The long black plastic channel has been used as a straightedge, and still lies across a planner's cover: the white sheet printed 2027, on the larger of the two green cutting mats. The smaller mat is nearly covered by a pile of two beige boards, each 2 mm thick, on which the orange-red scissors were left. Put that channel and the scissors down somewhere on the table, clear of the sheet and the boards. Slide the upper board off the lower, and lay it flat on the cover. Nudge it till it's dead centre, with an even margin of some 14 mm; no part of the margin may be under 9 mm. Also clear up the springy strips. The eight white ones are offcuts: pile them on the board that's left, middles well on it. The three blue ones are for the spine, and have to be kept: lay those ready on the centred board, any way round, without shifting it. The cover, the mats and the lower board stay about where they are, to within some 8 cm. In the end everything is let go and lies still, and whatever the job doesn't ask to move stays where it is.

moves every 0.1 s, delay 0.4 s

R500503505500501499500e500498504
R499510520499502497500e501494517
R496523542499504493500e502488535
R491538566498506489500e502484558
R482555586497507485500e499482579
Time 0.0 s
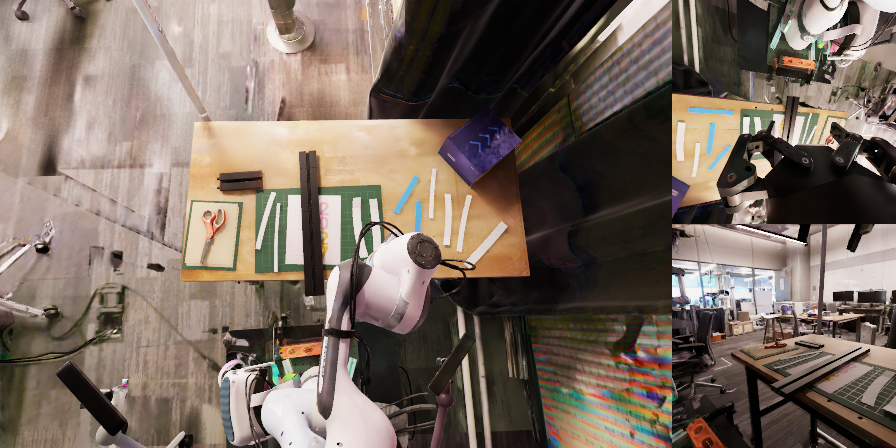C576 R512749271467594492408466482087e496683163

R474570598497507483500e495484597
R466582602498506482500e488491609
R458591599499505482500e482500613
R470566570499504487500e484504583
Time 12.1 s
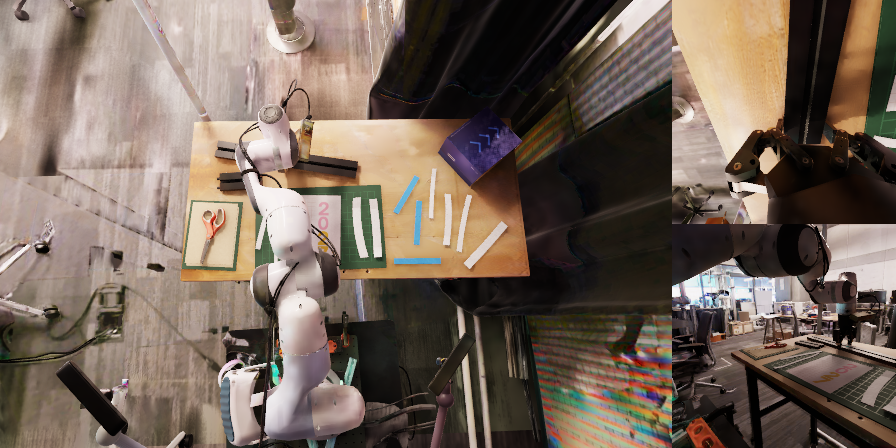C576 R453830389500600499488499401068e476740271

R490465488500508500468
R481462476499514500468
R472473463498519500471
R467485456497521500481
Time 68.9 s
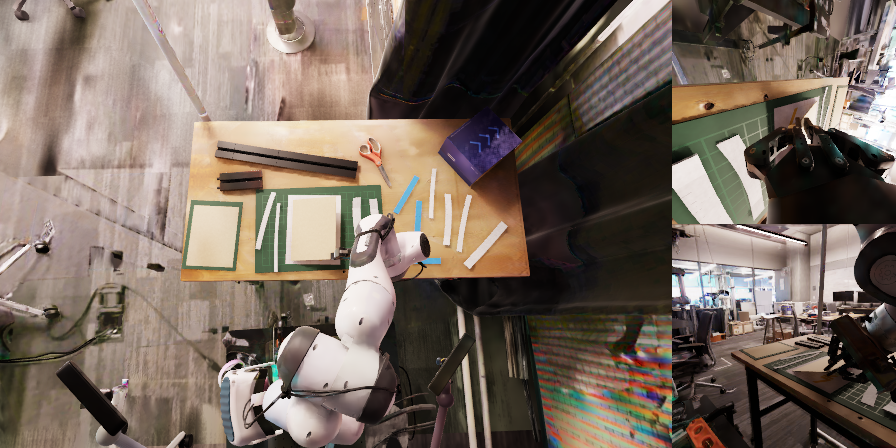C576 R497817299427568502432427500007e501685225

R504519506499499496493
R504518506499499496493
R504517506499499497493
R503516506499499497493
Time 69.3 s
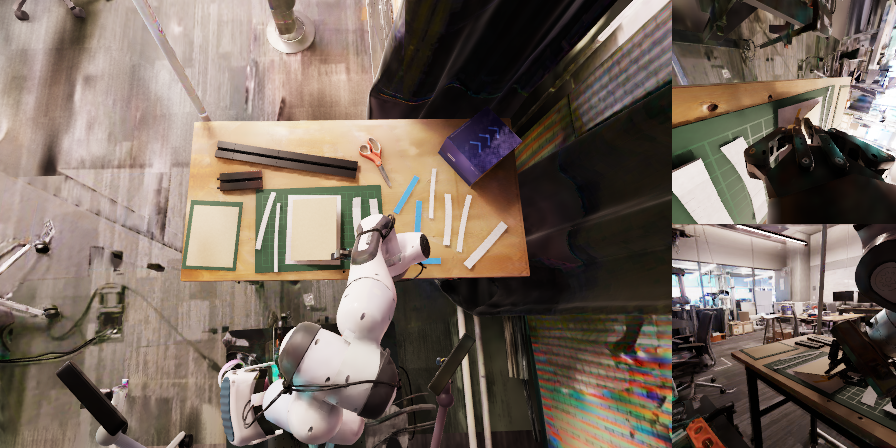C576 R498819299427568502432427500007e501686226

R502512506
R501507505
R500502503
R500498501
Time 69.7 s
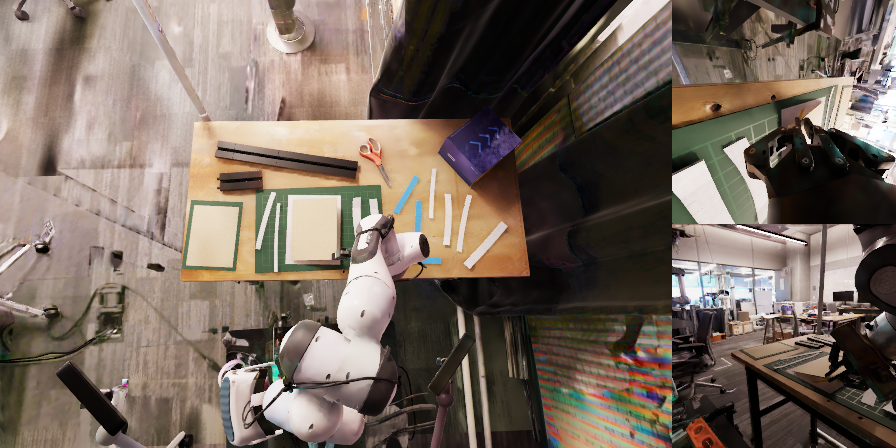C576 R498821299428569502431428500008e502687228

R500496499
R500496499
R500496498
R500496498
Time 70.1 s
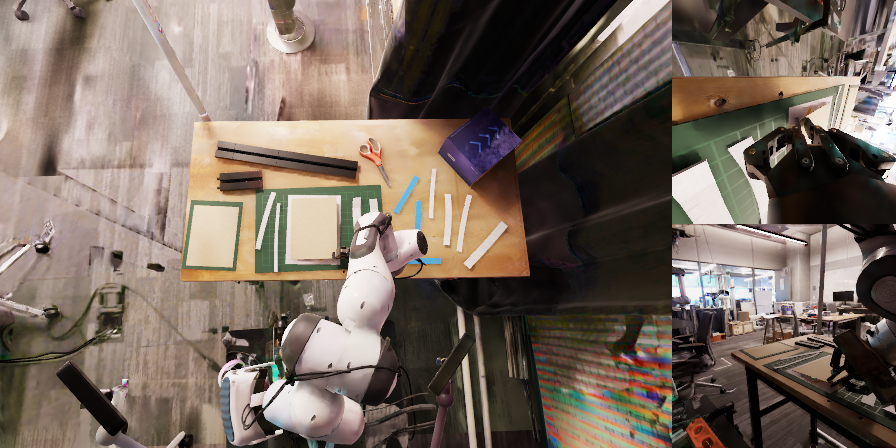C576 R499824301429571500429429500008e502688231

R500496498
R500496498
R500496498
R500496498
R501496498
R502496498
R502497497
R502498497
R501499496
R501499496
R501499496
R500499496
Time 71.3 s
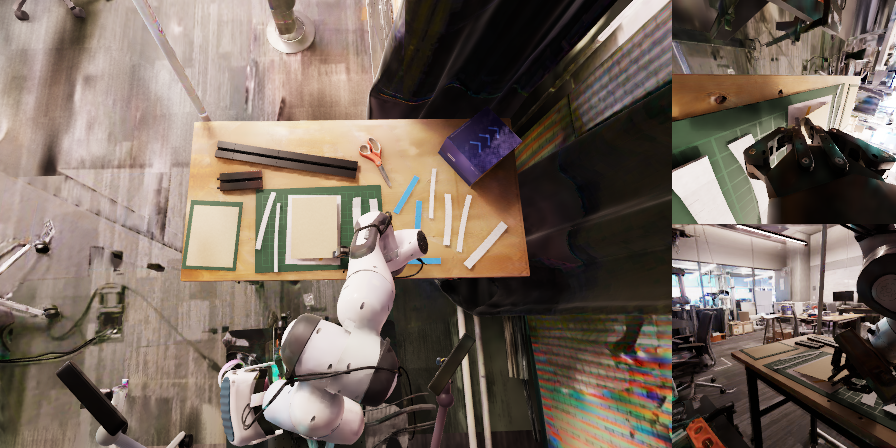C576 R499824301429571501429429500008e502688230

R500499496
R499499497
R499499497
R499499497
R499499498
R499499498
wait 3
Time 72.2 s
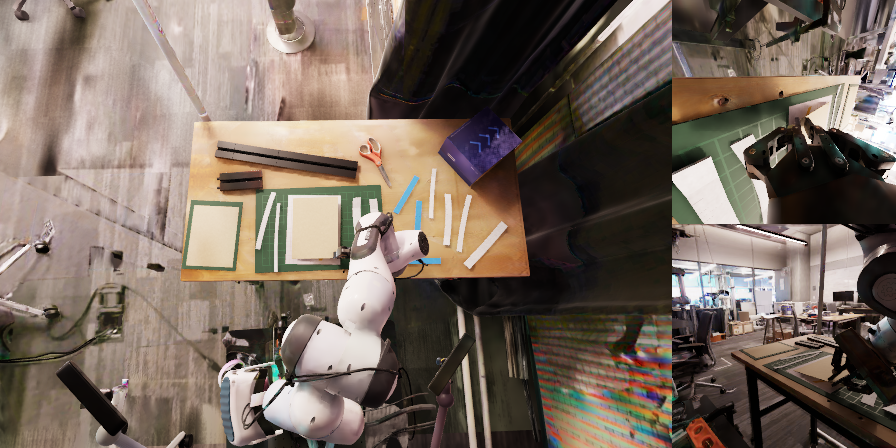C576 R500824301429571501429429501008e502688230

hold
R499500500
R498500500
R498500500
R498500500
R498501500
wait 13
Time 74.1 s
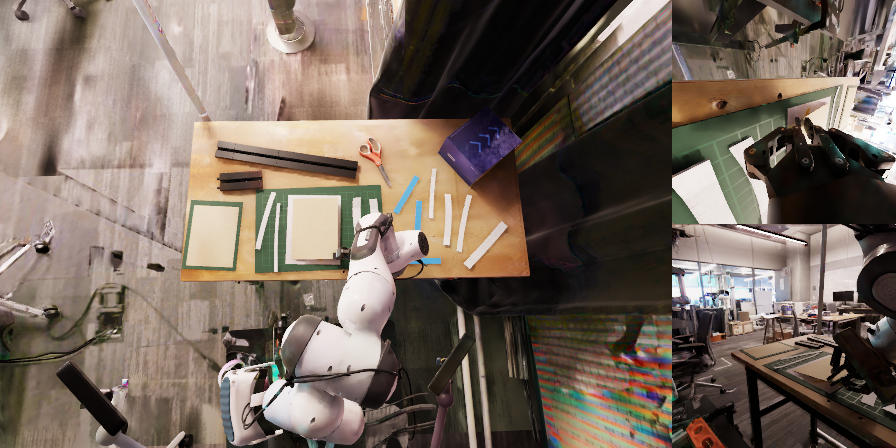C576 R499823300429570500430429501008e502688230

hold
R501499501500500500514
R501498500500500500512
R501498500500500500511
R502498500
R505498501
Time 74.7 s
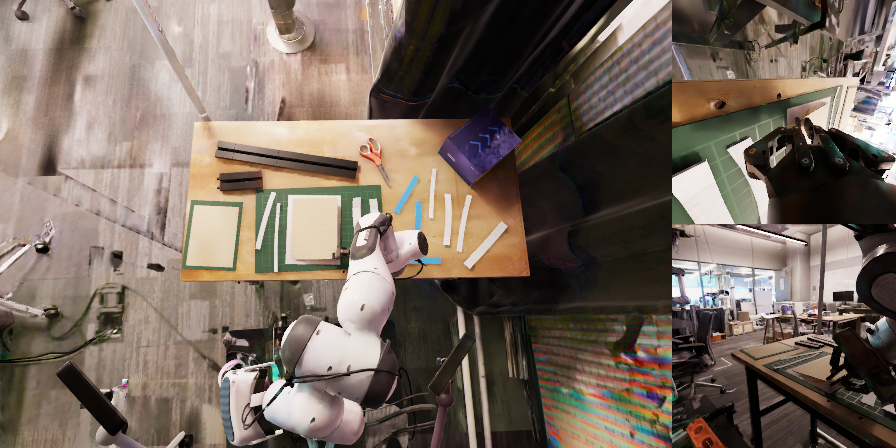C576 R499823300429570500430429500008e502688230

R508498501
R510498501
R513498501
R515498501
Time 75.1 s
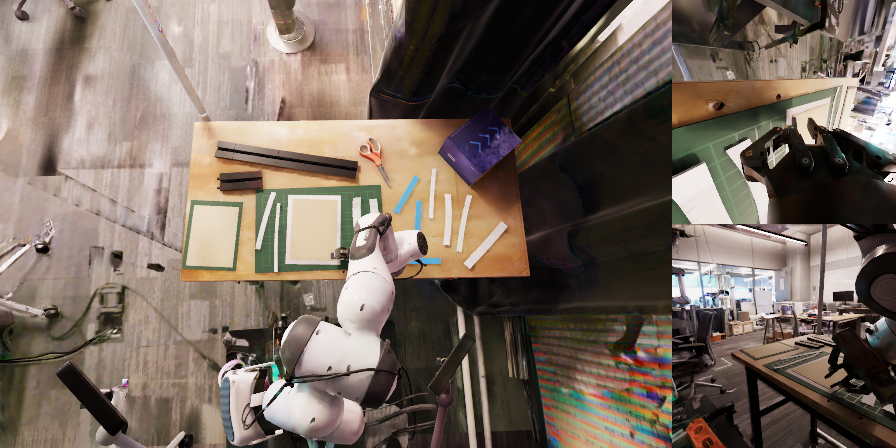C576 R498824300429570500430429500019e502688230

R516498501
R517497502
R517497502
R514497503
R511498503
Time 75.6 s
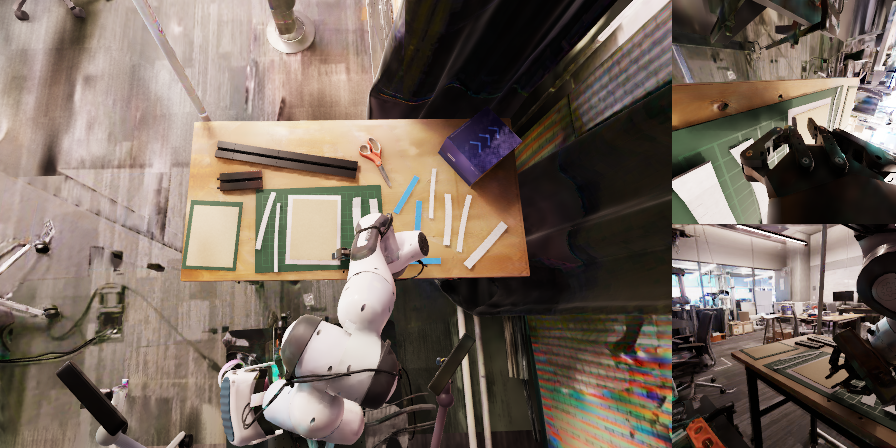C576 R500824299429571500429429501019e502688230

R508498502
R507498502
R507498502
R507498502
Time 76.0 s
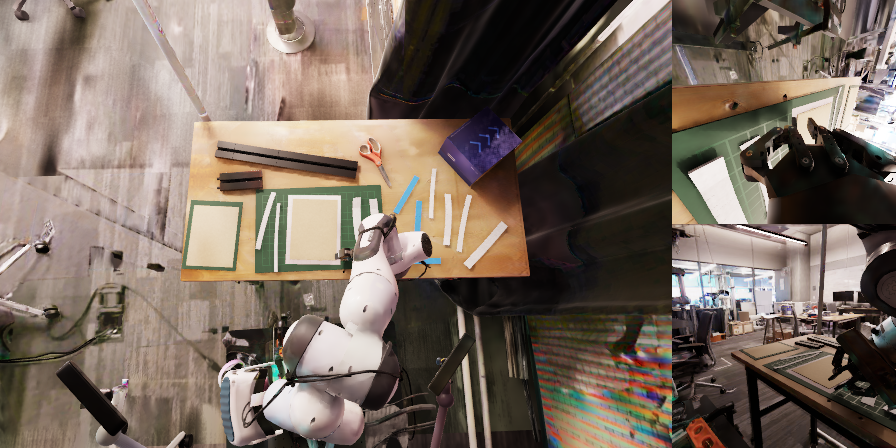C576 R502824299430571501429430501019e503688229

R507499502
R505500502
R503502501
R501502500
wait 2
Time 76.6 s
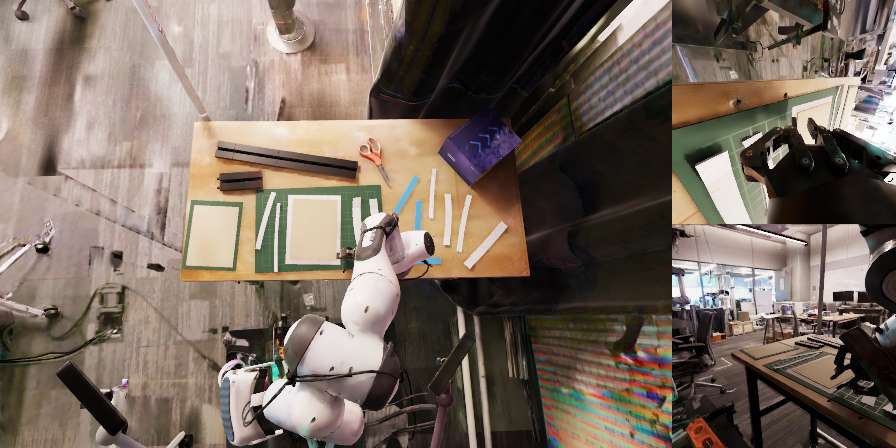C576 R504823300429571501429429501019e503688230

hold
hold
hold
R499491504502496498481
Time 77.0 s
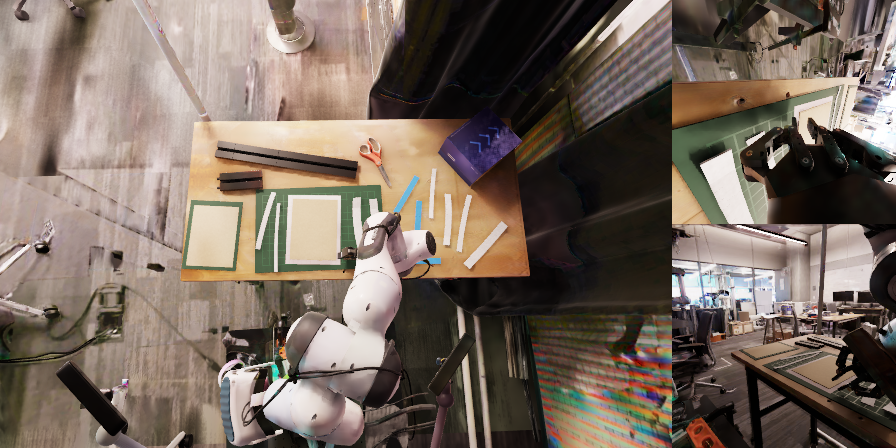C576 R504823300429570500430429501019e504688231

R498482509504492496481
R496483516506486493484
R493486521508481491493
R491491524509478490500
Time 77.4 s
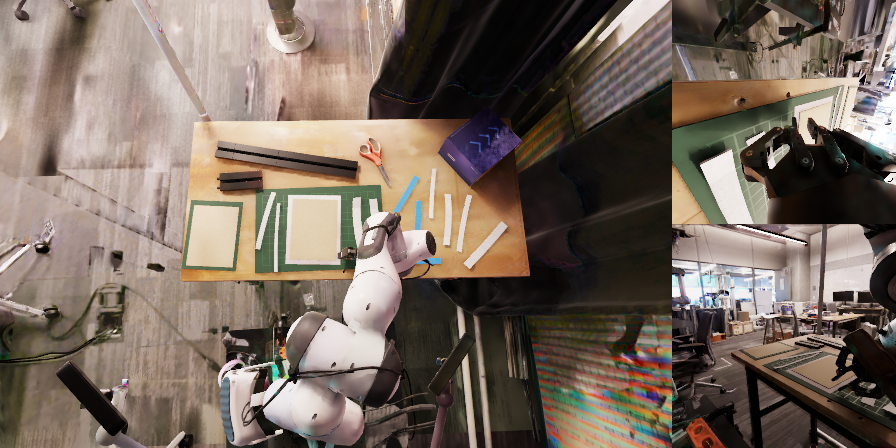C576 R504823300429570500430429500017e503688231

R491496526510477490500
R493500527510478490500
R496503528511478489500
R497506529511478489500
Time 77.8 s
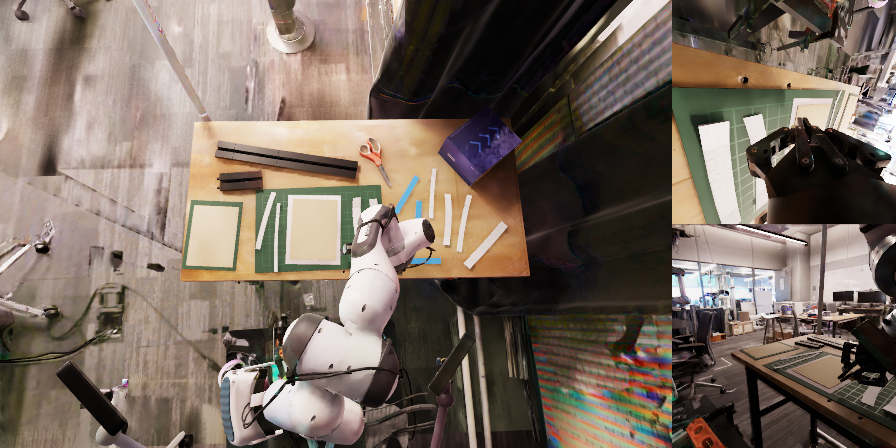C576 R505820304434575494427434486000e502688230

R497507530511477489500
R496507531511477489500
R496506531511477488500
R496506532511477489500
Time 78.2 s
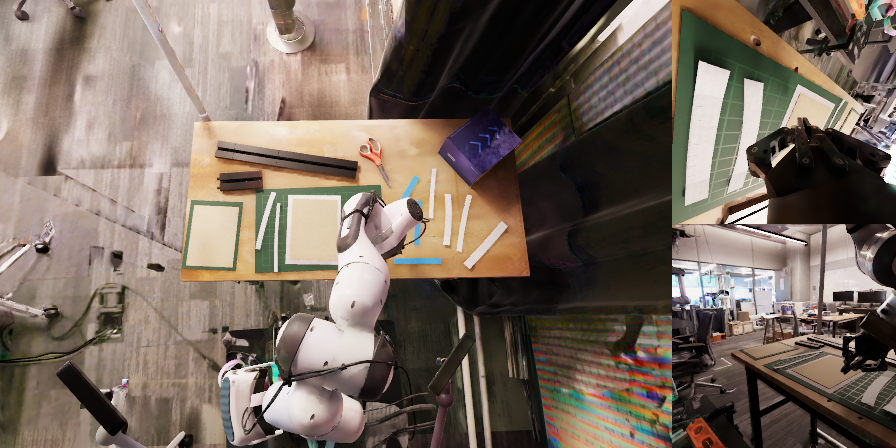C576 R502817310443581487427443462000e500688232

R495505532511477489500
R495504532512477489500
R495504532512477489500
R494504532512477490500
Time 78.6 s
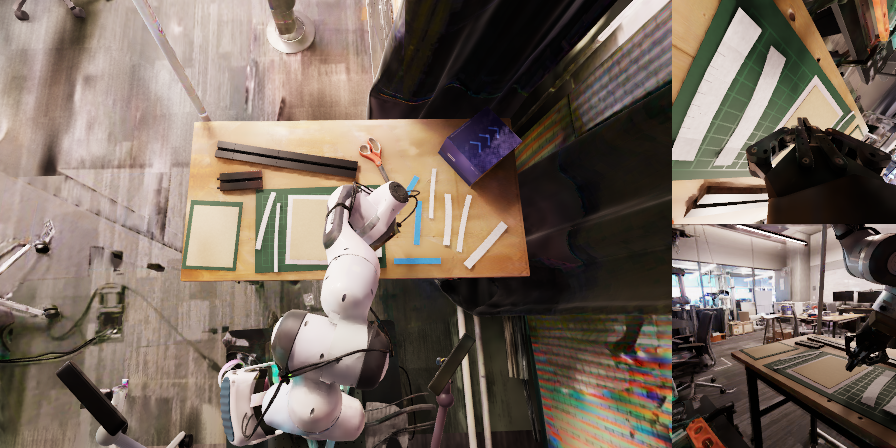C576 R502818318457589482435456437000e497690235

R494504532512477490500
R494504533512477490500
R494504533512477490500
R493503533512477490500
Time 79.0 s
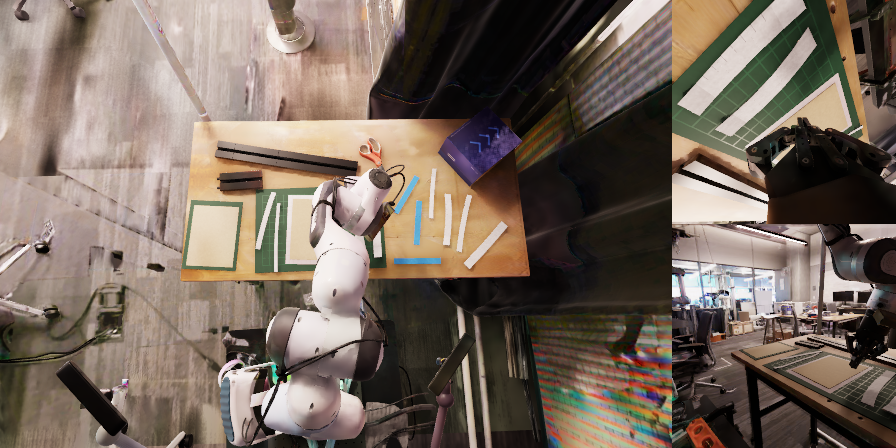C576 R501818325469594482447468421000e495691237

R492503533512476490500
R492502532511477491500
R492502529510480492500
R492502525509483493500
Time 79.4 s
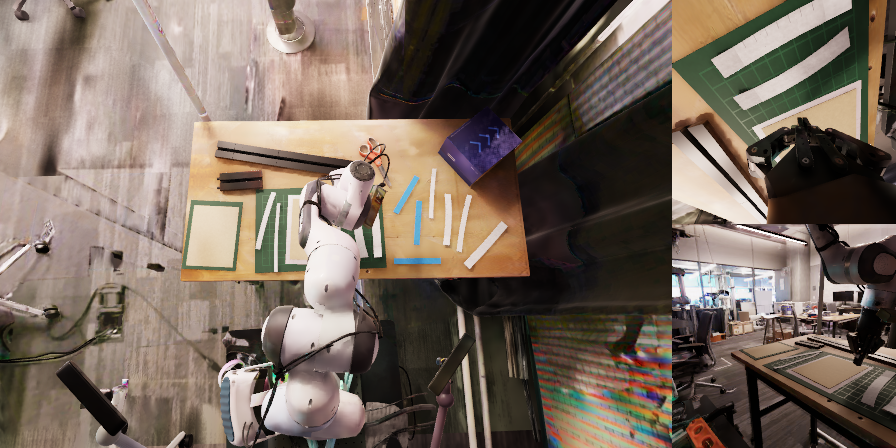C576 R500819332483598486465481408000e493692239

R493505520508488495500
R493508516506492497500
R494510513505494498500
R494510512505495499500
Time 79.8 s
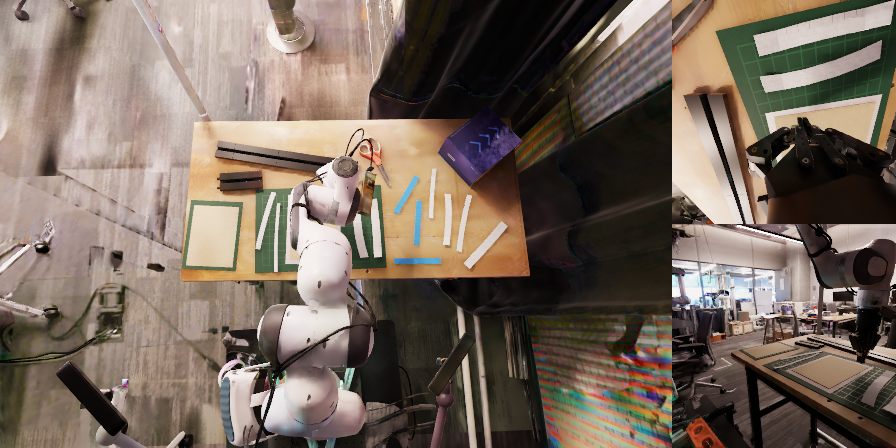C576 R499819339494600492486491401000e491693241

R493510512505495499500
R492509512505496499500
R492506510504497499500
R492503509504498500500
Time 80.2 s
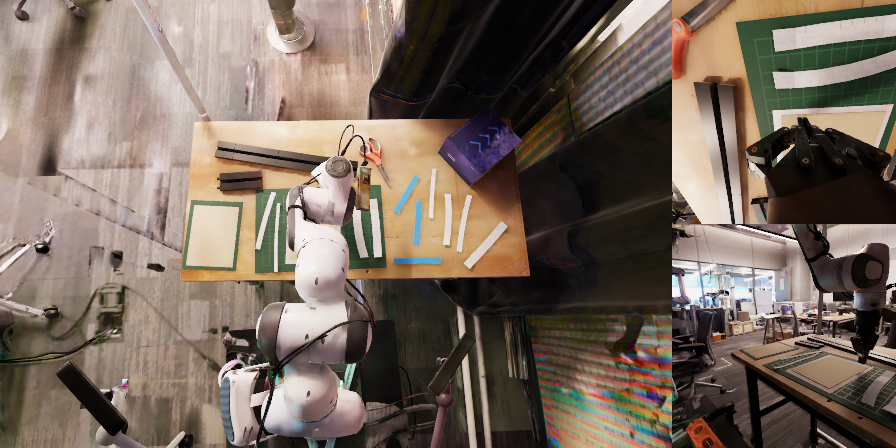C576 R499821342499600495494495400000e490694242

R493501508504499500500
R493500508504499500500
R493500507503499500500
R493500507503499500500
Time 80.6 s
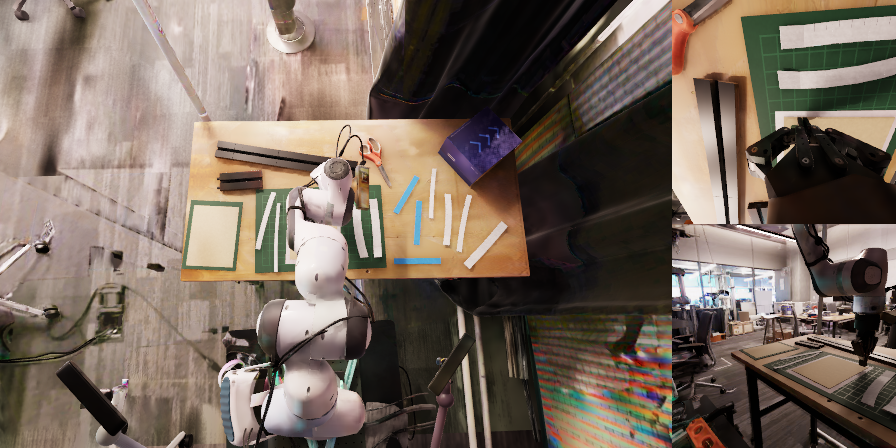C576 R499824343500600497498497400000e490695243

R494500505
R495501503
R498501501
hold
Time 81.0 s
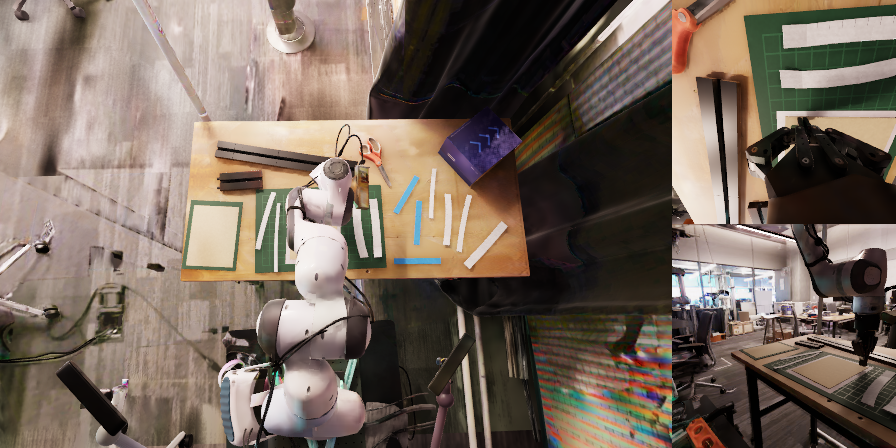C576 R499823344500600498498498400000e490695243

hold
hold
R500503498
R500506498
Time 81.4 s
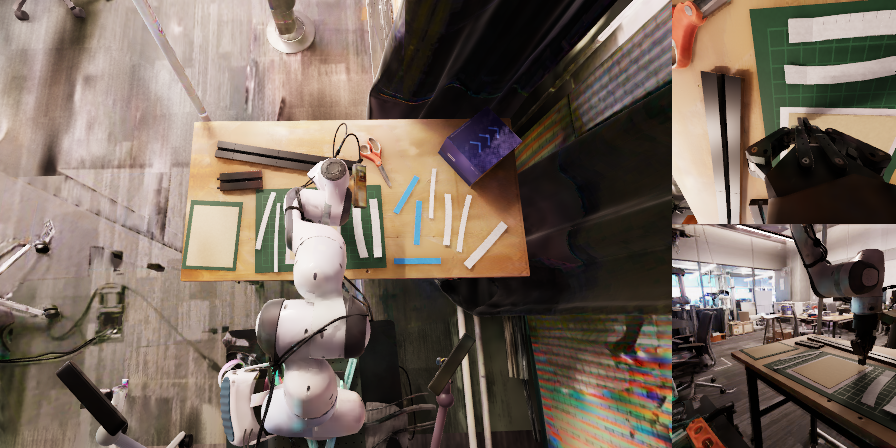C576 R497824345500600500499500400000e489695244

R500507498
R500509498
R500509498
R500508498
R500507498
R500505498
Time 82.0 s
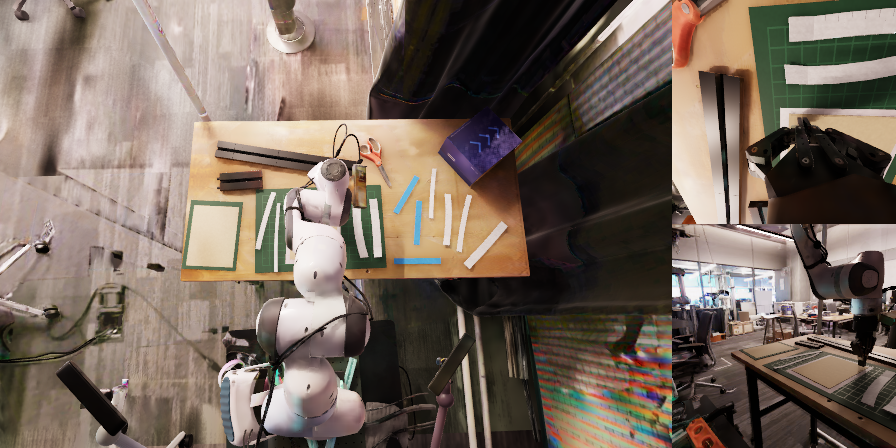C576 R497825346500600500499500400000e489696244

R500506498
R500506498
R500506498
R500506498
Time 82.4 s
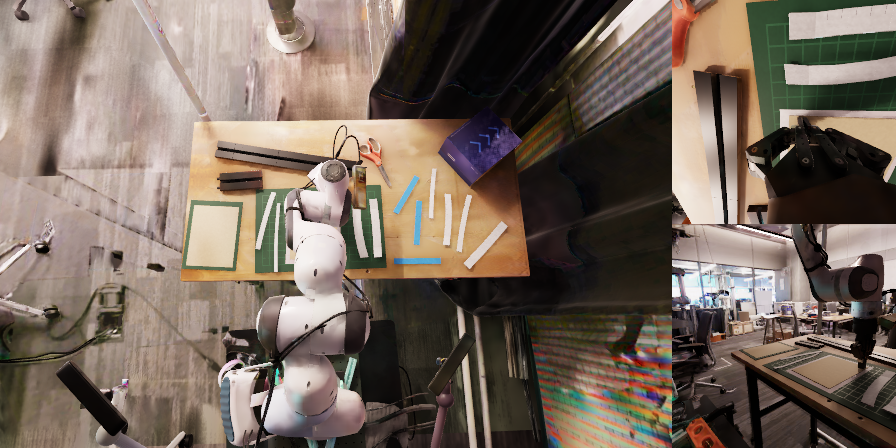C576 R497827346500600500499500400000e490697245

R500506498
R500506498
R500506498
R500506498
R500506498
R500506498
R500506498
R500506498
R500506498
R500506498
R500502499
R500498500
R508493499
R515487498
R519489498
R520491498
R517492498
R513493498
R509493499
R505495499
R503497499
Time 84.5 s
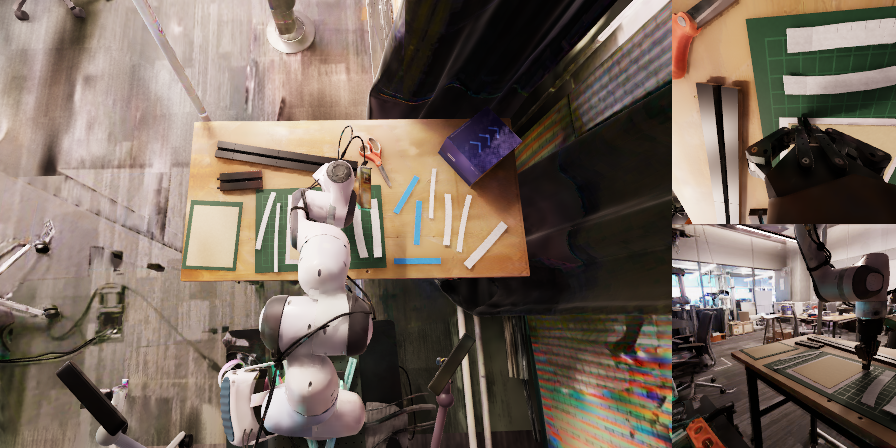C576 R502827345500600500498500400000e491697245

R502499500
R502500500
R502500500
R502499500
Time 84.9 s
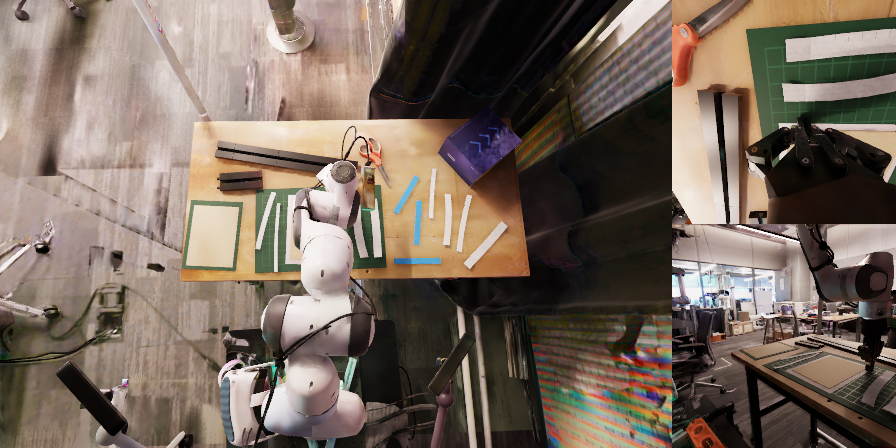C576 R504827345500600500498500400000e492697245

R502499500
R502499500
R502499500
R502499500
R502499500
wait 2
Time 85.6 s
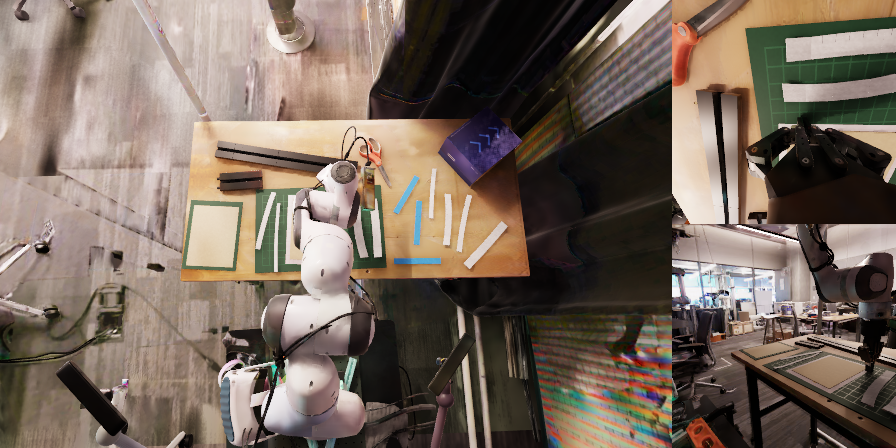C576 R504827345501600500499500400000e492697245

hold
hold
hold
hold
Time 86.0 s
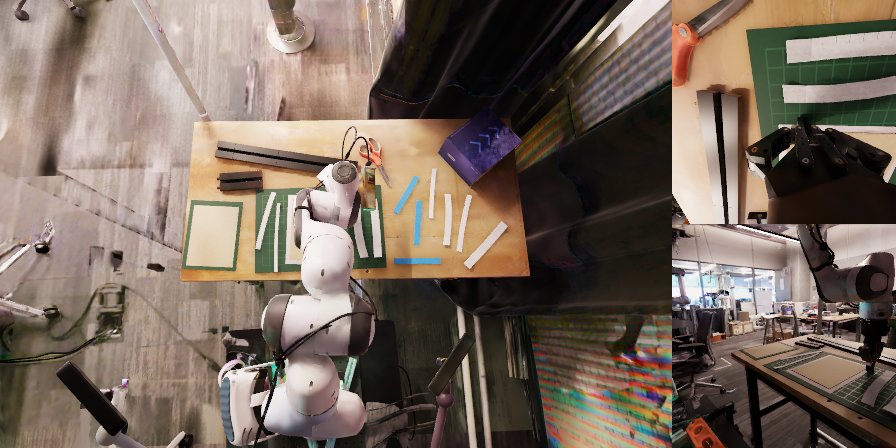C576 R505827345500600500499500400000e492697245

R497499500
R495499500
R493499500
R491499500
R491499500
R492499500
R493500500
R494500500
R495499499
R496500499
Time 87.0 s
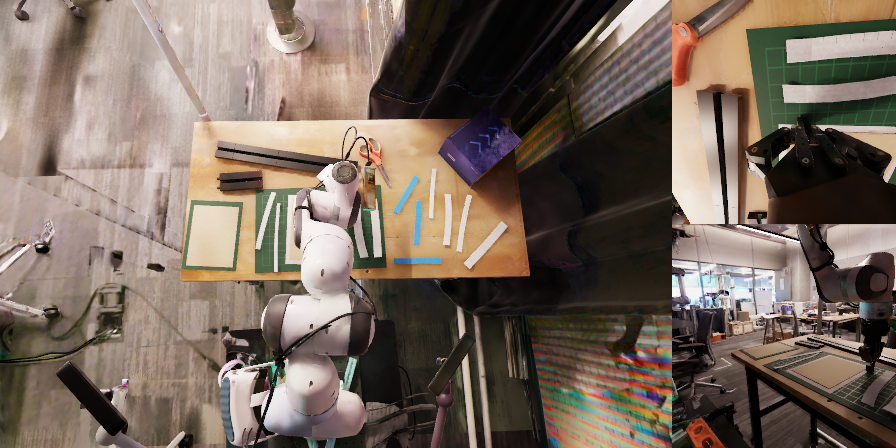C576 R504827345500600500499500400000e492697245

R498500499
hold
hold
hold
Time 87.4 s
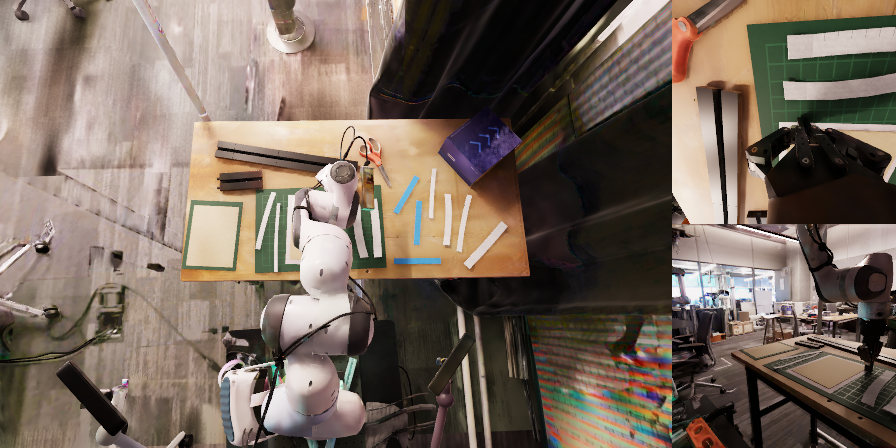C576 R503827345500600500500500400000e491697245

hold
hold
hold
hold
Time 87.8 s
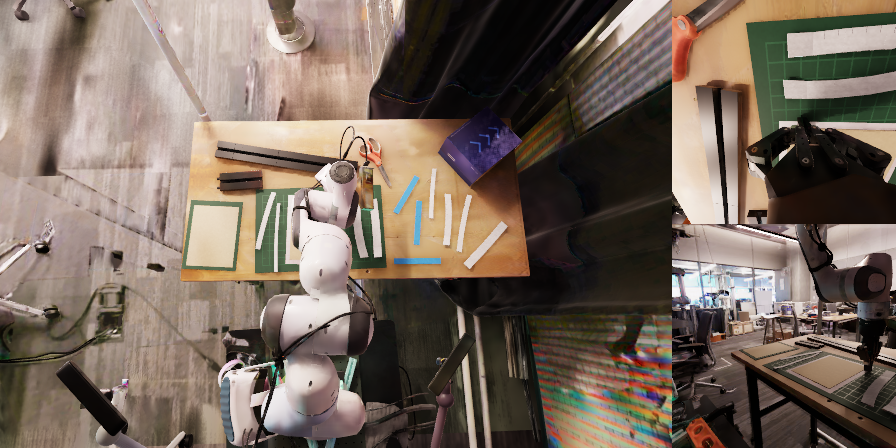C576 R503827345500600500499500400000e491697245

R503499499
R505498499
R506484498
R508470496
R520468488500500500540
R532470479500500500540
R539478472500499500536
R543487466500497500528
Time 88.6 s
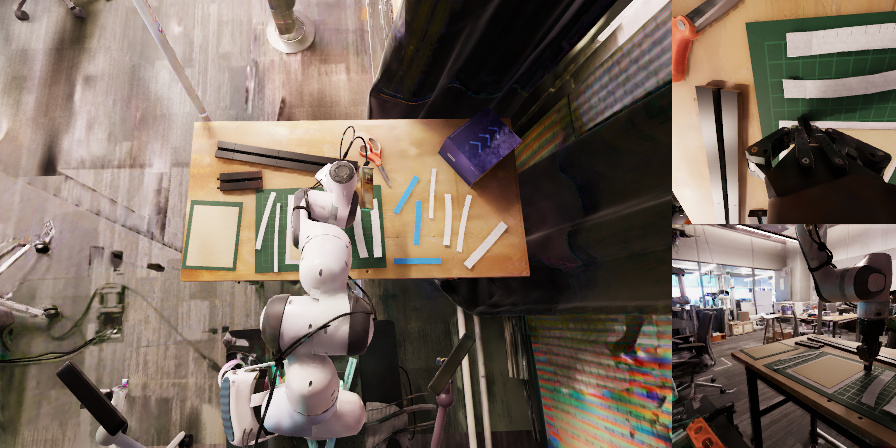C576 R503827345500600500499500400000e491696245

R542492464500496500519
R541494465500496500510
R540494466501496500500
R540494468502496500500
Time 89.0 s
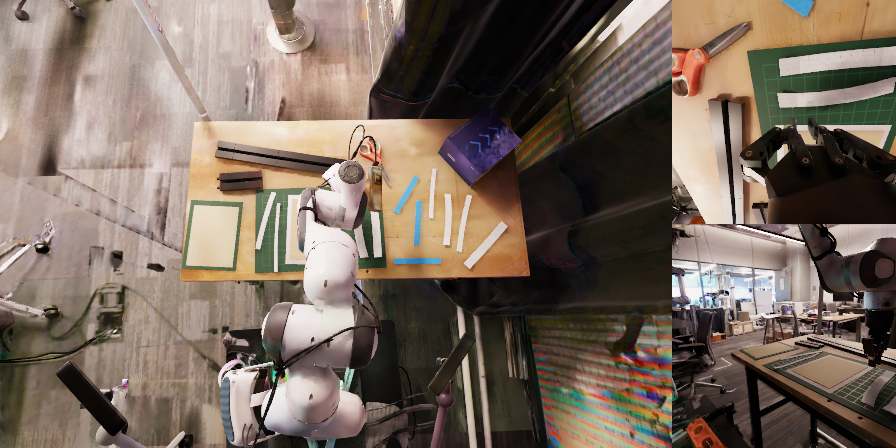C576 R510820341500600500496500400025e493693240

R540494469502496500500
R540494469503497500500
R541494469503497500500
R540494470503496500500
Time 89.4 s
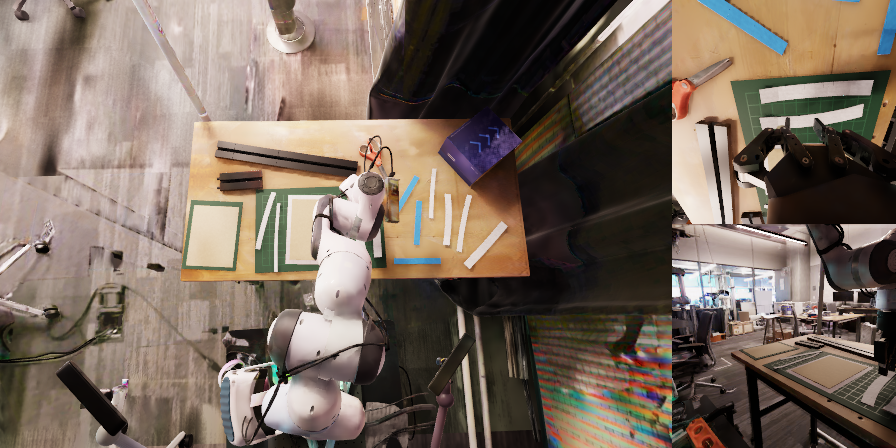C576 R523819332500600497497497400040e496690235

R541494470503496500500
R541494471503496499500
R540495471503496499500
R540495471503496499500
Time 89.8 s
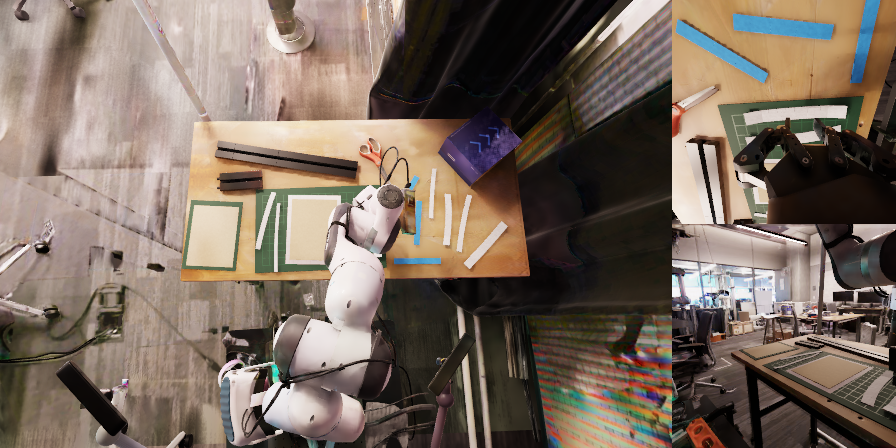C576 R534819323499600497498497400040e499688231

R540495471503496499500
R541495471503496499500
R539498473503497500500
R535500476503497500500
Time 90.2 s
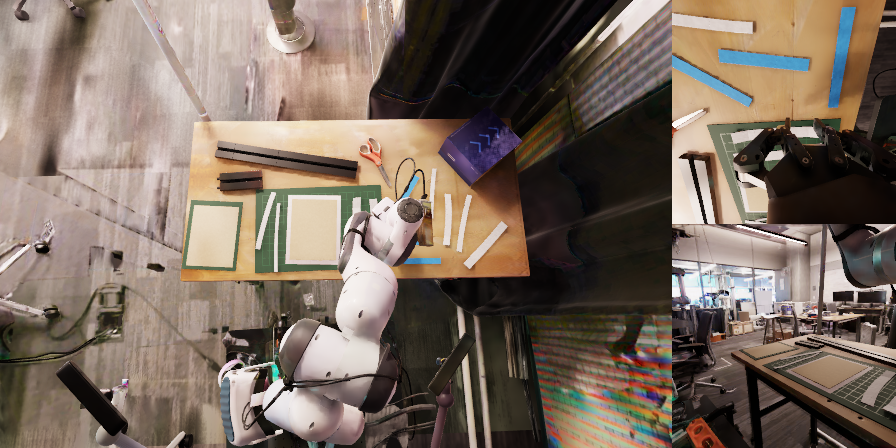C576 R546819314499600497498497400040e502687228

R530502480503497499500
R525503485503496499500
R520503489503496499500
R517504492502496499500
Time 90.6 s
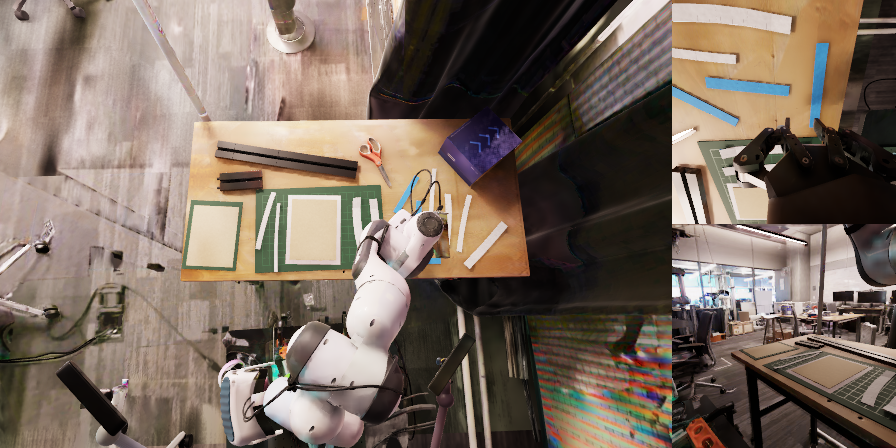C576 R558820305499600497499497400040e504686225

R515505494502497498500
R514506496502497498500
R514507497502497498500
R515507497502497499500
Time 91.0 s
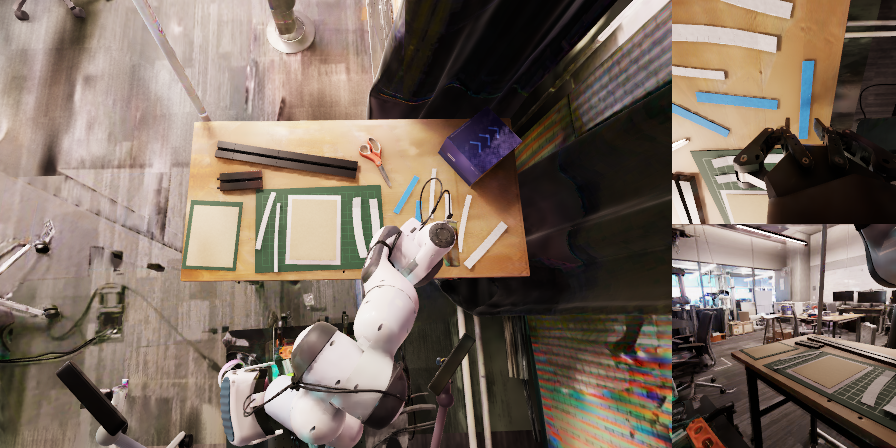C576 R564821300498600498499498400040e506686224

R515507496502497499500
R515506497502497499500
R513504499502497498500
R511503500502497498500
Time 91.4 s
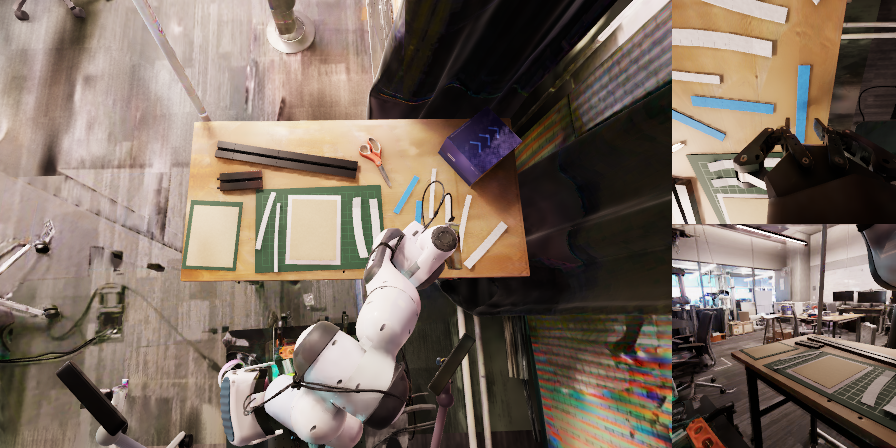C576 R566822298499600498500498400040e507686224

R510501501502497498500
R509501501502497498500
R509501501502497499500
R509501501502497499500
